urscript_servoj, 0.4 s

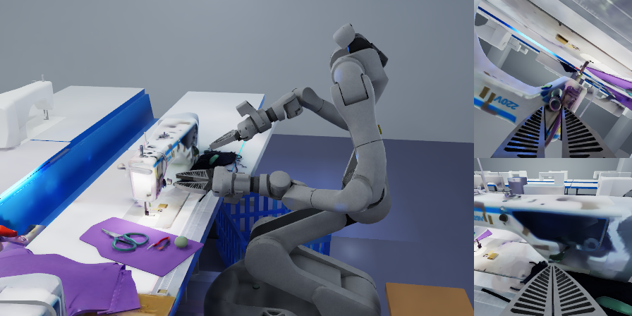R joints -98 -32 2 -157 53 -55 -35, 472 -151 144, 86 18 -47, 20 -98 -1, 0. L joints 91 25 34 -109 148 33 -33, 531 157 124, 100 7 4, -4 86 -51, 26. Camera 110 1778 810, 13 -93 -34, -99 -14 0
servoj([-1.7166, -0.5654, 0.0274, -2.7406, 0.9202, -0.9631, -0.6161]) # right
rq_move(255) # right
servoj([1.5892, 0.4301, 0.5875, -1.9081, 2.5797, 0.5751, -0.5727]) # left
rq_move(200) # left

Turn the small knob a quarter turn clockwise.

servoj([1.6183, 0.2906, 0.6211, -2.0720, 2.0409, 0.7585, -0.3306]) # left
rq_move(203) # left
